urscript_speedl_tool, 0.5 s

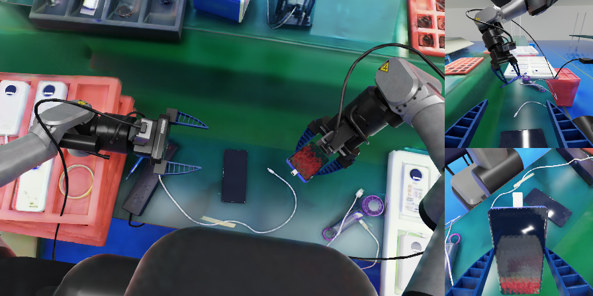R 228 791 165, -50 77 -40, -61 1 79, 74. L -53 690 173, 99 5 -16, -16 1 -99, 91. Camera 948, 0 97 24, 100 0 0

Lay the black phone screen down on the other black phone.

speedl(in_tool([0.113, 0.061, 0.006, -0.35, 0.51, 0.32]), a=5) # right
rq_move(172) # right
speedl(in_tool([0.000, -0.004, 0.009, -0.01, 0.08, 0.01]), a=5) # left
rq_move(30) # left
